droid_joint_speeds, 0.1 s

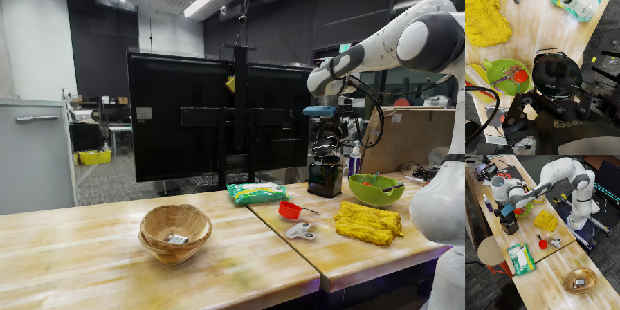R joints -31 5 2 -100 -7 110 64, 520 -326 208, 1 -14 -99, 100 -2 2, 88. Camera -55 590 352, 80 -57 -19, -58 -82 1

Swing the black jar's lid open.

[0.08, -0.14, 0.07, -0.10, 0.00, -0.06, 0.16, 0.00]
